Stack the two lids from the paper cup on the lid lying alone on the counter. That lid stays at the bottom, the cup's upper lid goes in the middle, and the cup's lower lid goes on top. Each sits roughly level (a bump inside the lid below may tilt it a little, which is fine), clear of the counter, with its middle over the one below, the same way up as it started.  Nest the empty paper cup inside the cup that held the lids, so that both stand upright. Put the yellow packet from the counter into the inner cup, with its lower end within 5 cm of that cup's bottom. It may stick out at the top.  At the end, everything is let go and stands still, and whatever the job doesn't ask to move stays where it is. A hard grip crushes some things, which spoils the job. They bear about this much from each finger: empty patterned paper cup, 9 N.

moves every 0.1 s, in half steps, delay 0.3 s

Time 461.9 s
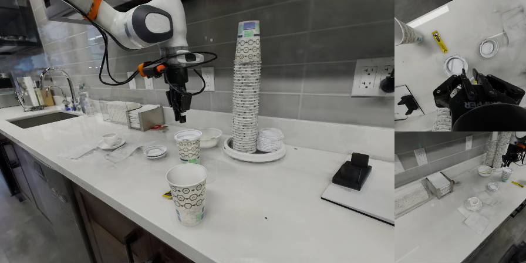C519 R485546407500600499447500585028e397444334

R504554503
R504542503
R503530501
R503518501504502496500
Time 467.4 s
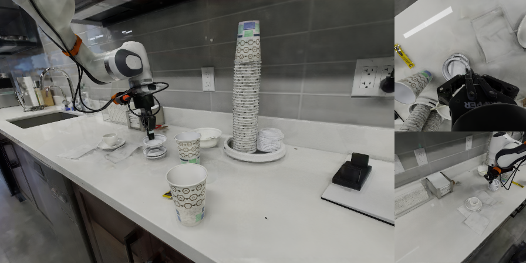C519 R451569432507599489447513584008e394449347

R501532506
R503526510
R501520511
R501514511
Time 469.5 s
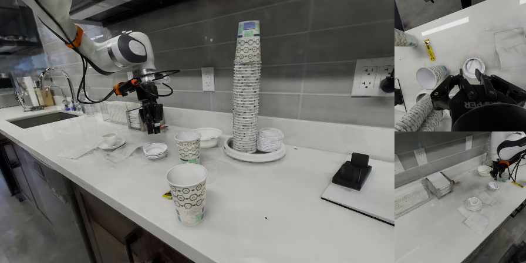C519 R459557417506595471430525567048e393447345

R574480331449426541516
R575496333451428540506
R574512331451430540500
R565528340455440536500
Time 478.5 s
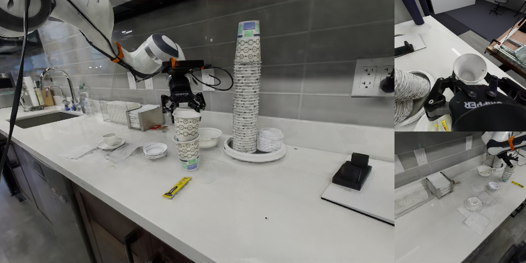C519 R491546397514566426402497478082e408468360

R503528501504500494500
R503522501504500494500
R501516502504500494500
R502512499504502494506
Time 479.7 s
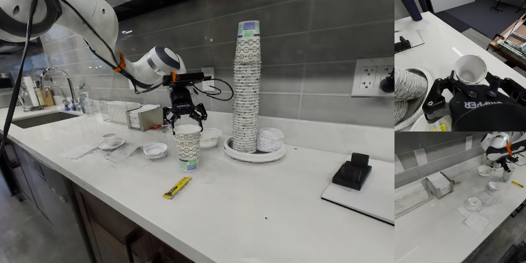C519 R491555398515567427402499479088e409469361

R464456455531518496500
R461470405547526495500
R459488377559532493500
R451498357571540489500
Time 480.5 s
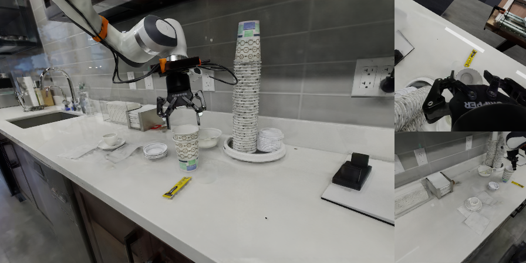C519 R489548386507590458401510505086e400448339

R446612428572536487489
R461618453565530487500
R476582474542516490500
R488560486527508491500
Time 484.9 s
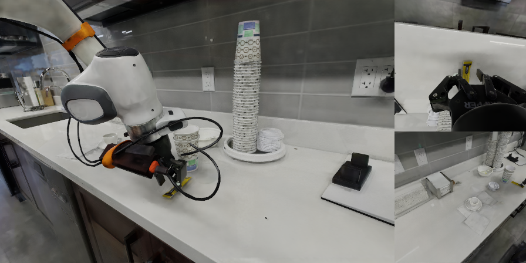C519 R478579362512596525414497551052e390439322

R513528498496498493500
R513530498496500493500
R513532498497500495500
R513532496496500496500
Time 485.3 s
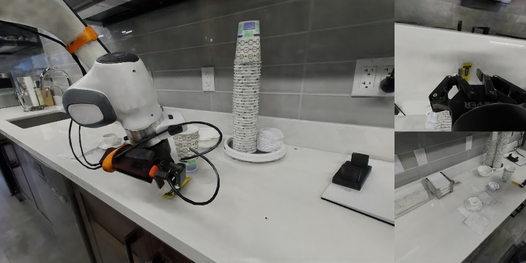C519 R477581362512596525414497551052e391439323

R515530495496500496500
R515530495496500496500
R515530495496500496500
R513534494496500496500
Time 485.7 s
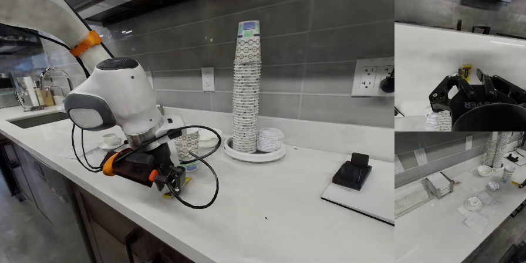C519 R477583363512596525414497551052e393440324

R500500500500500500500
R500500500
hold
hold
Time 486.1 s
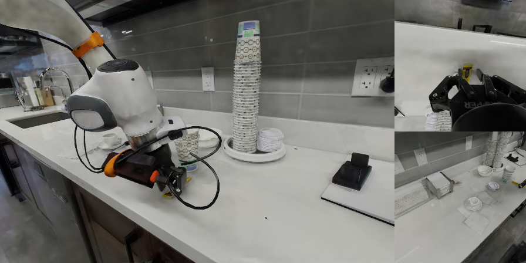C519 R478584363513596526414498551052e394440325

hold
hold
R501502497500500500463
R500504496500500500463
R498504496500500500467
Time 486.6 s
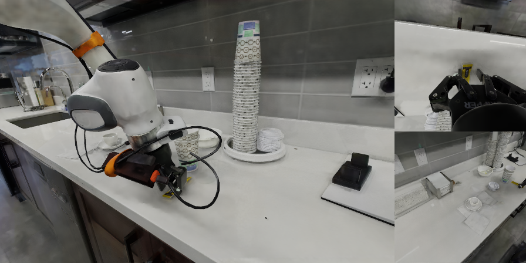C519 R478584364513596526414497551052e394440325

R496506497498500501477
R493508499498498501486
R493508499498498501487
R493496495498498501487
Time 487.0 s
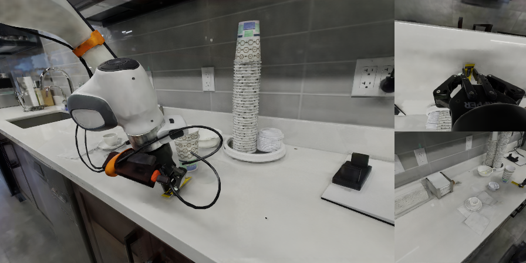C519 R478583363513596526414497552028e394440324

R492484488
R489454479
R487424470
R487392470490498503490
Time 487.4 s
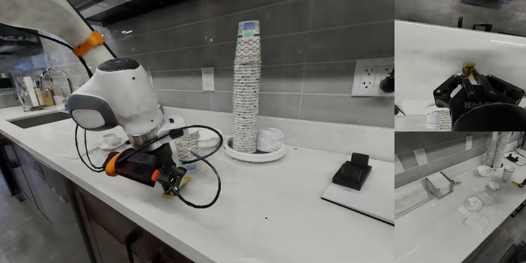C519 R478583364513596526414498551028e393440324

R487396473486498503490
R485374474471494505490
R487354482455486509490
R495330489439482513490
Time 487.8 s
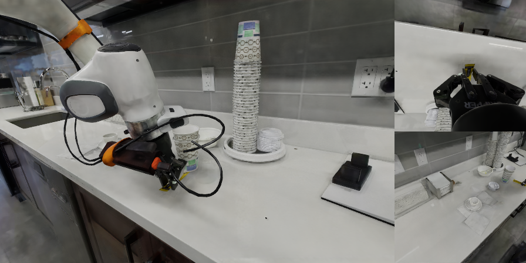C519 R478575361510597523412498548028e387438320

R509316504430478513490
R519318515425476515490
R531338545423474516490
R544360574421474517490
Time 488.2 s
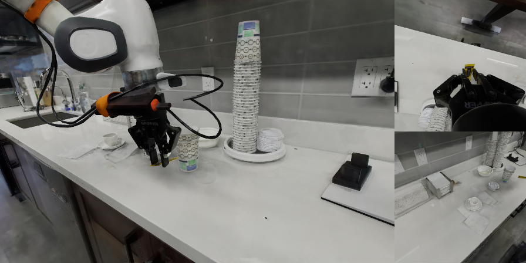C519 R474555357502600499408502538028e377435315

R564406620422472519490
R577448649425474520490
R571490632445484516490
R576512639453486514490
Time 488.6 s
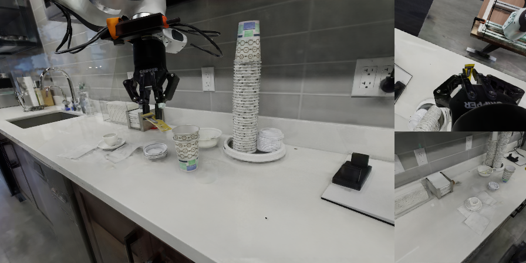C519 R474527359498591459402507521027e380437321

R574512635457488513490
R557506610469490509490
R544508601478492509490
R537506587484492508490
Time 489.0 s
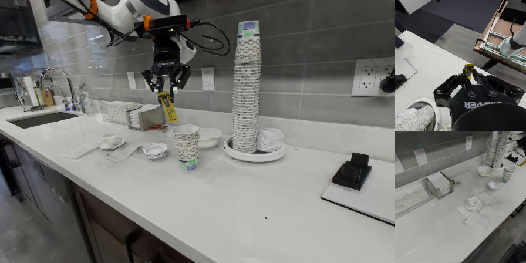C519 R481522375498573432400504507026e399448340

R528502564490494507490
R520504548496496504490
R512506537
R507502528
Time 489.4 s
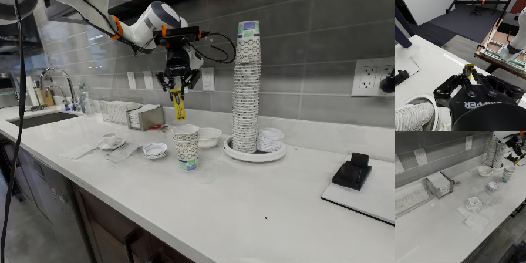C519 R487522386498563422400501504026e410463354

R505502524
R503502523498494501490
R501504520498494501490
R500504513
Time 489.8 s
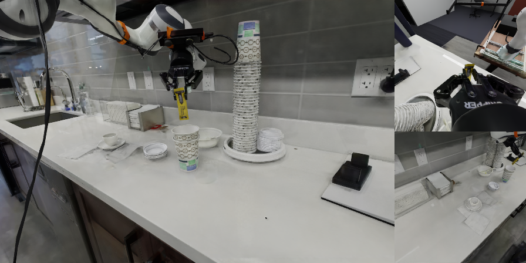C519 R488522389497562422400500504026e412470359

R501502506
hold
R503498496
R502498495
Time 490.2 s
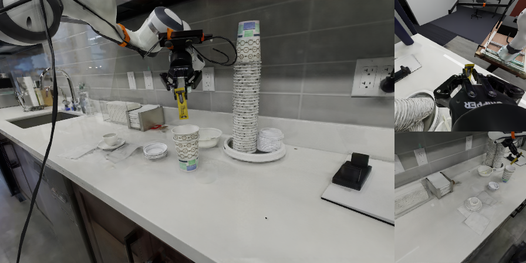C519 R488523392498562421400500502026e412472361

hold
hold
hold
R499512498
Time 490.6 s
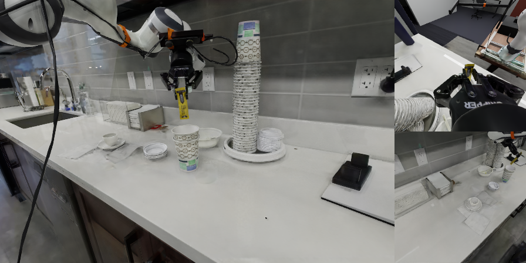C519 R489523392499562421400500502026e412472361

R499524498
R499554498
R499582498
R500604500
R498614501504502496490
R495608503506504495490
R490598503507504496490
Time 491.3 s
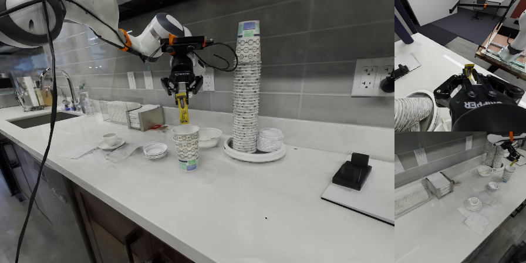C519 R489528391499560420400498500026e412473361

R488580504508506498490
R489568505510506497490
R489554505510506497490
R488544508510506497490
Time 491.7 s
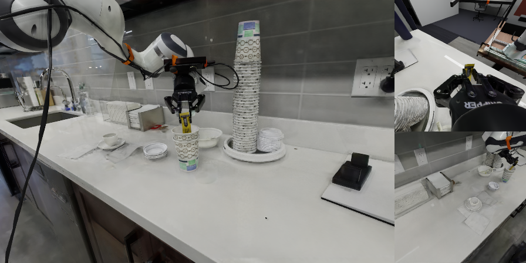C519 R490542391500559419400499499026e414475362

R487534506510506497514
R488528508510508497512
R488524508510508497511
R488522508510508497500
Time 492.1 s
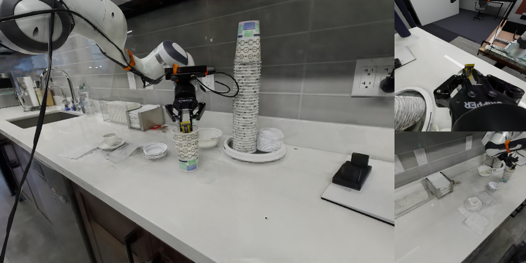C519 R490548390500559419400499499026e414476362

R488510508510506497500
R488500508510506497500
R489468505508506498500
R491438504508504498500
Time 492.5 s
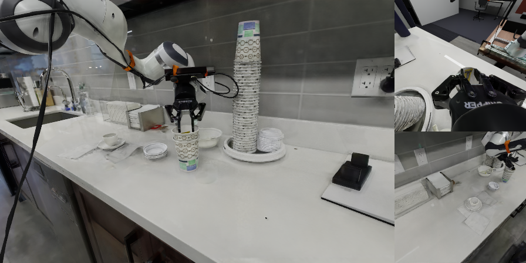C519 R490548390500559419400499499037e414476362

R488408504506504499500
R487390502504504500500
R485404501
R486424503
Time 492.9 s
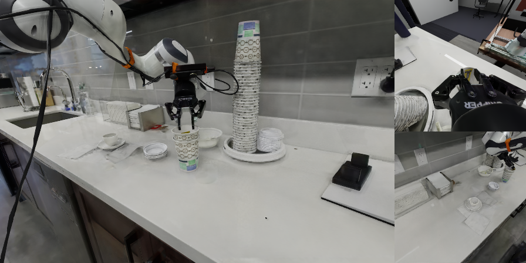C519 R490545391500561420400501500037e414475361

R487456504
R488478504
R490490503
R489494501
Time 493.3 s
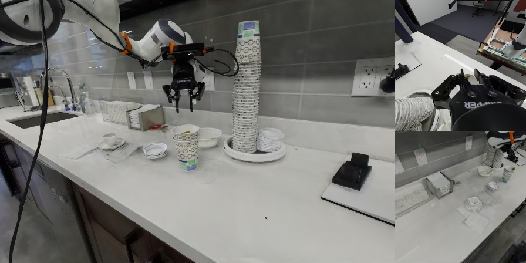C519 R490532391500562422400502502037e412472360

R489494501
R492494502
R494494501
R496496502
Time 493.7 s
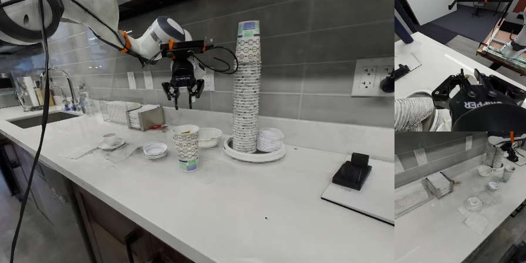C519 R490530391500562422400501502037e412471360

hold
hold
hold
hold
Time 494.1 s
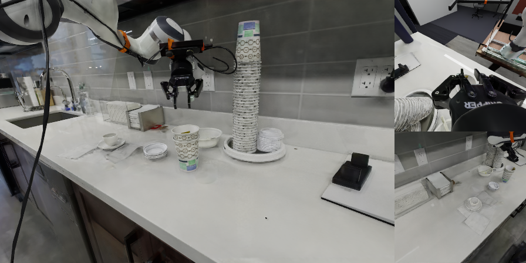C519 R489530391499562421400500501037e412471361

hold
hold
hold
hold
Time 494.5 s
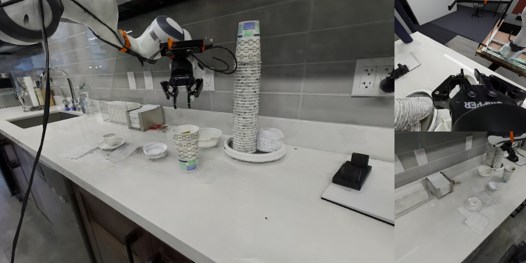C519 R489530391499562421400500502038e412471361

hold
hold
hold
hold
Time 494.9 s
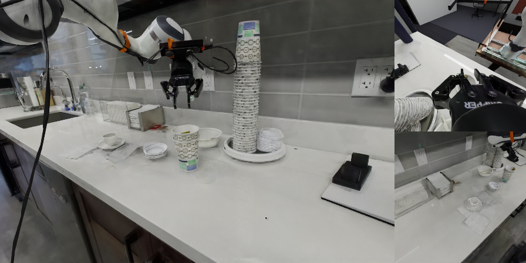C519 R489530391499562421400500501038e412471361

hold
hold
hold
hold
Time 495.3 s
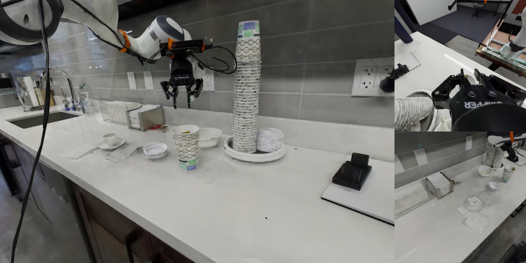C519 R489530391499562421400500501038e412471361

done
